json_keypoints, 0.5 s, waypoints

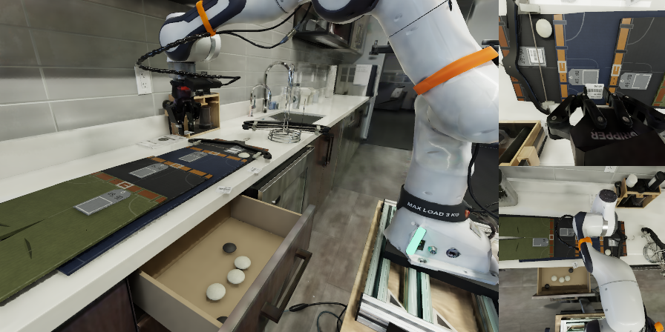R 715 79 316, -1 0 -100, -5 100 0, 42. Camera 80 649 523, 50 -78 -37, -83 -55 3
{"arm": {"points": [716.4, 79.9, 436.3, 716.9, 48.7, 316.4, 713.8, 110.2, 316.2]}}

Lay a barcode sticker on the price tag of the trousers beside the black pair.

{"arm": {"points": [705.3, 79.1, 383.9, 705.7, 53.1, 263.9, 703.1, 105.0, 263.9]}}
